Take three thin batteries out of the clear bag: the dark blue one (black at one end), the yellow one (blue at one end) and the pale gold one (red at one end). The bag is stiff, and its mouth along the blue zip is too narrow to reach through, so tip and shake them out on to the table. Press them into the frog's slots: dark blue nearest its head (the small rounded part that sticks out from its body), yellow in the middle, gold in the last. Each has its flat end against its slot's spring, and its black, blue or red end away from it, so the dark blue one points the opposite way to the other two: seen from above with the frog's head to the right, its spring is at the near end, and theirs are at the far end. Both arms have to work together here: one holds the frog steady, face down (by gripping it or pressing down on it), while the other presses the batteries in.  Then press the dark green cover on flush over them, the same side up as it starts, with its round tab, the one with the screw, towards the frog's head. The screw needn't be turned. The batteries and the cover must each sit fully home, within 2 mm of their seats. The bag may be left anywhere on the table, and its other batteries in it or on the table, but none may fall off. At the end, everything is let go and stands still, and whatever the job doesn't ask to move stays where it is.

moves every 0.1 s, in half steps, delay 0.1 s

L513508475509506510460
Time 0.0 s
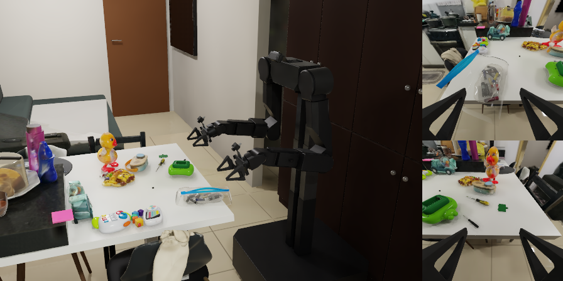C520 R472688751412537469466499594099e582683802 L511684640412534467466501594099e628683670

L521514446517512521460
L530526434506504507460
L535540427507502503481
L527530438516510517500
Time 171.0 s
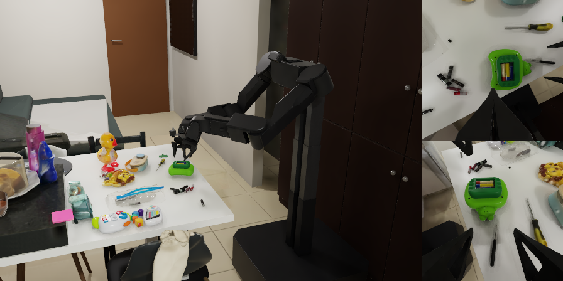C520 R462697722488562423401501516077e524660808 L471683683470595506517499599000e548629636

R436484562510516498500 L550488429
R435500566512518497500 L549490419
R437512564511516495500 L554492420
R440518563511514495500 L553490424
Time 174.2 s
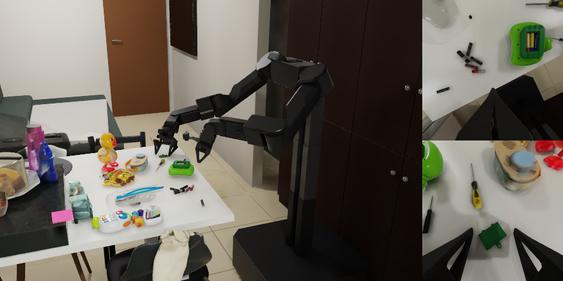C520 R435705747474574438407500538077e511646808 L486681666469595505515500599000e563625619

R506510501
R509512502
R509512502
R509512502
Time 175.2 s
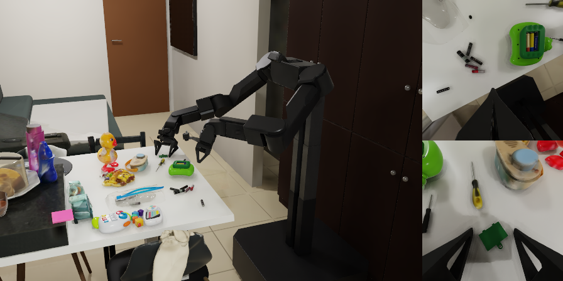C520 R436706747474574437407499537077e511646808 L486681666469595505515500599000e563625619

R504504499
R502504502
R502504502500500498474
R502504502502500498474
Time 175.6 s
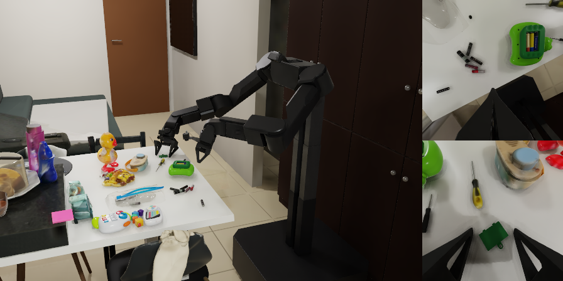C520 R436706747474574437407500537072e511646808 L486681666469595505515500599000e563625619

R502504502502500500485
hold
hold
hold
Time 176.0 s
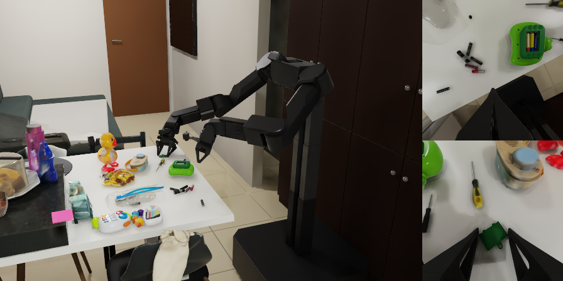C520 R436706747474574437407500537055e511646808 L486681666469595505515500599000e563625619

R502486500500500500506
R502470502
R500456498
R490444502
R484450500495502505500
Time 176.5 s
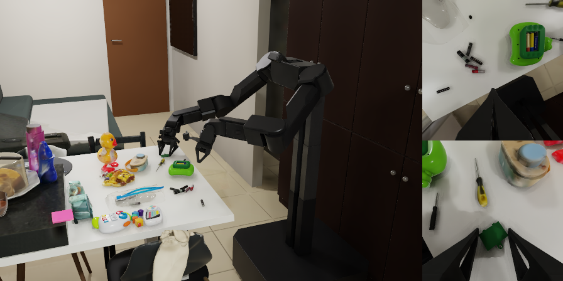C520 R438705747477576440407501537055e513648809 L486681666469595505515500599000e563625619

R484464502495502505500
R488478501495502503500
R488478503495502503500
R488480503
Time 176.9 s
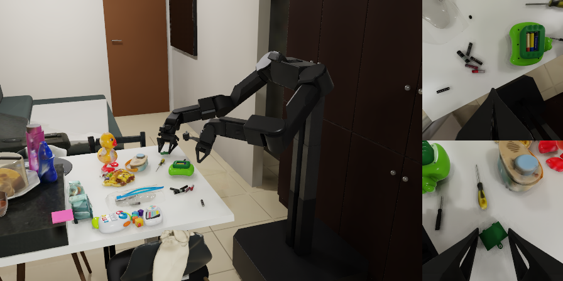C520 R438702747476576439407501537055e513648810 L486681666469595505515500599000e563625619

R488480503
R491484504
R492486500
R494490499
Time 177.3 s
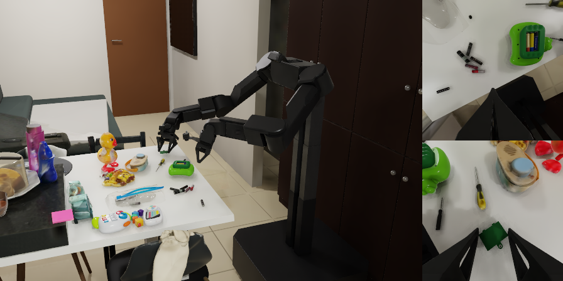C520 R437701748476575439407501538055e514648810 L486681666469595505515500599000e563625619

R498494498
R498496498
R498496498
R498496500
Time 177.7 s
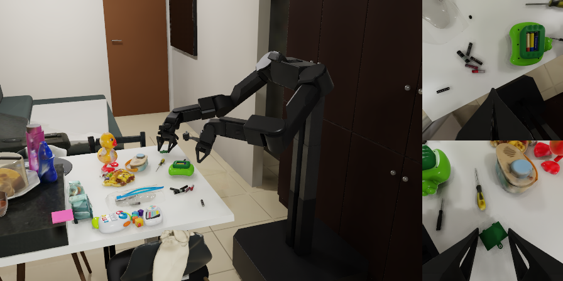C520 R437700748475575438407501538055e514648810 L486681666469595505515500599000e563625619

R498498500
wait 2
R519472473
R539446446
R552446423497494505500
R556466420497494503500
R549474419496494501500
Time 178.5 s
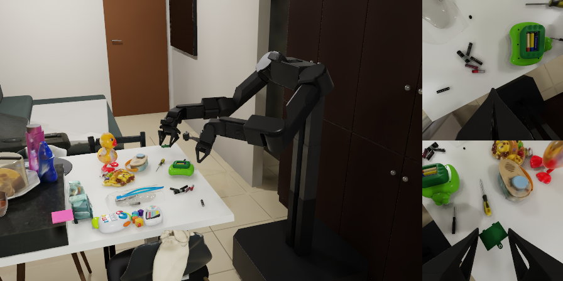C520 R441690742473576441408499540055e518653811 L486681666469595505515500599000e563625619

R547484420496500499500
R543494418496508499500
R548502415496506499500
R550508415498504498500
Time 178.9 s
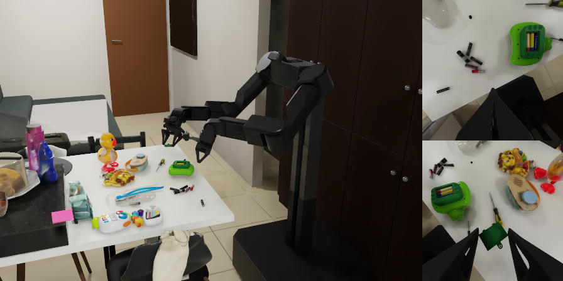C520 R445686732470575441410499544055e521658806 L486681666469595505515500599000e563625619

R545506418498508498500
R545508418500508498500
R550510413500506498500
R548510413498508498500
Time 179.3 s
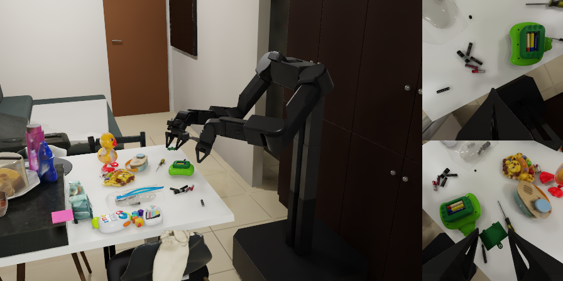C520 R450685719465574443415499552055e525664797 L486681666469595505515500599000e563625619

R550512413498506498500
R551514417500506498500
R545512426500506498500
R542510433499504496500
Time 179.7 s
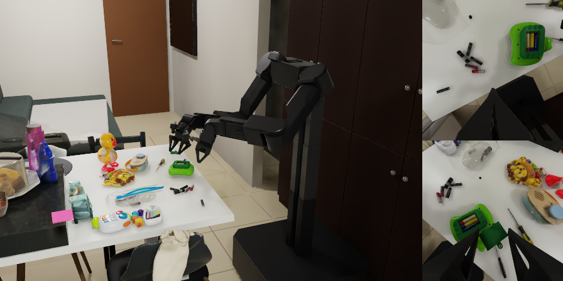C520 R456685704458574447420498560055e528669785 L486681666469595505515500599000e563625619

R537512445499502496500
R531510456500500498500
R529516465502502498500
R527518467
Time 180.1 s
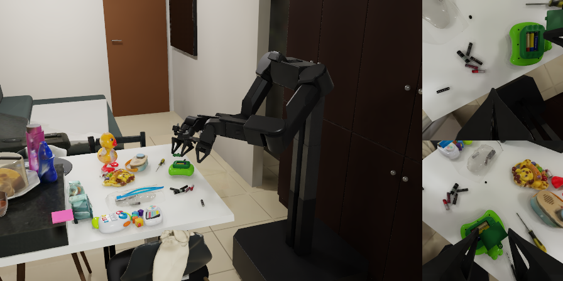C520 R459685697457574448422499563055e530670779 L486681666469595505515500599000e563625619

R531520464
R526520470502500498500
R523520476
R524524478
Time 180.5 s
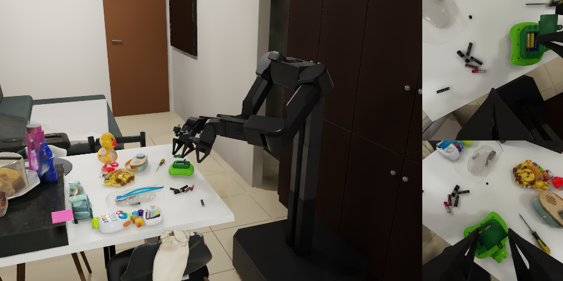C520 R460685694455573449424498564055e531671776 L486681666469595505515500599000e563625619

R521530483
R520534487
R522530487e504502501
R520524487e502502500
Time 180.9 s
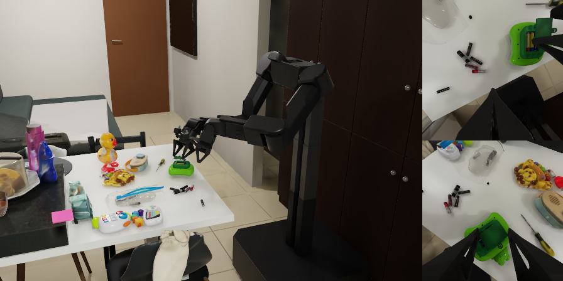C520 R461687693455573449424498565055e532671776 L486681666469595505515500599000e563625619

R518518490
R509514496
R509514496
R509514496
R507512496
